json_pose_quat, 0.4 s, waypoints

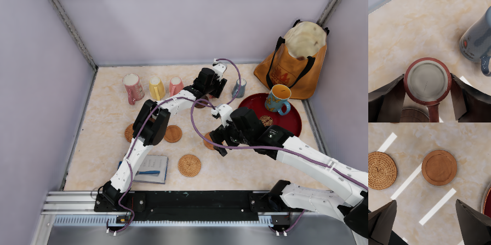R 213 -102 144, 47 49 -74, 68 -73 -5, 86. L 546 -112 60, 72 -55 -43, -62 -79 -3, 62. Camera -107 17 855, 49 4 -87, 1 -100 -4
{"right": {"position": [0.213, -0.102, 0.144], "rotation": [0.153, -0.870, -0.334, -0.329], "gripper": 0.086}, "left": {"position": [0.546, -0.112, 0.060], "rotation": [0.164, 0.797, -0.283, 0.507], "gripper": 0.062}}

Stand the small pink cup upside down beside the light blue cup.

{"right": {"position": [0.201, -0.106, 0.125], "rotation": [0.130, -0.872, -0.363, -0.301], "gripper": 0.087}, "left": {"position": [0.549, -0.126, 0.052], "rotation": [0.188, 0.782, -0.273, 0.528], "gripper": 0.022}}
